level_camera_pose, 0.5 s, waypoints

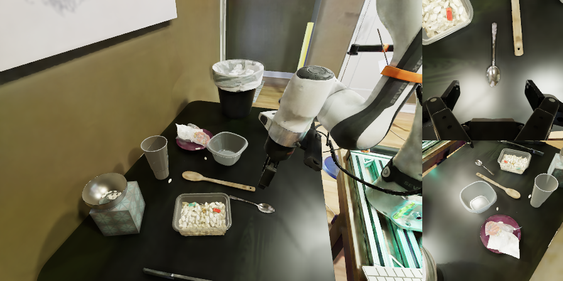R 149 485 444, -17 98 7, 41 1 91, 89. Camera 641, -2 60 80, 100 4 0
R537621361483598507541501591089

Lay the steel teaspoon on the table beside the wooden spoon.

R537621362484598508541500591089
